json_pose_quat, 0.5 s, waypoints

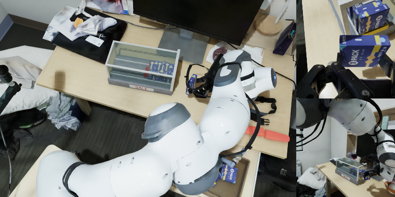R 616 -184 134, 0 72 -70, 98 -14 -14, 63. Camera 49 -212 1122, 39 17 -90, 40 -92 0
{"arm": {"position": [0.616, -0.184, 0.134], "rotation": [0.302, -0.714, -0.581, -0.247], "gripper": 0.063}}

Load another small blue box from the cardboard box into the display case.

{"arm": {"position": [0.678, -0.146, 0.106], "rotation": [0.324, -0.630, -0.631, -0.316], "gripper": 0.064}}
